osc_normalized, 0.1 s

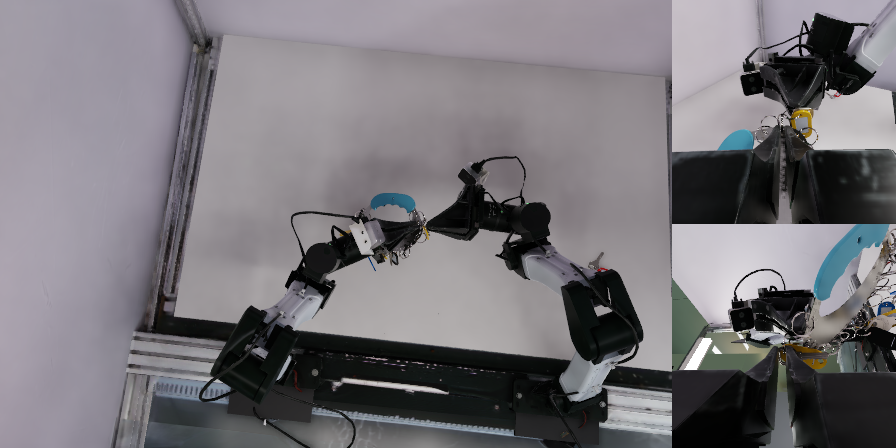R 309 15 218, 4 99 10, -14 10 -98, 3. L 297 62 217, 47 -86 19, -88 -47 3, 2. Camera 11 173 1369, 23 3 -97, 11 -99 0

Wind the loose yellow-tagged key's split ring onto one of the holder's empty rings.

[0.000, 0.000, 0.000, 0.000, 0.000, 0.000, 1.00, 0.002, 0.000, 0.002, 0.000, 0.000, 0.000, 1.00]
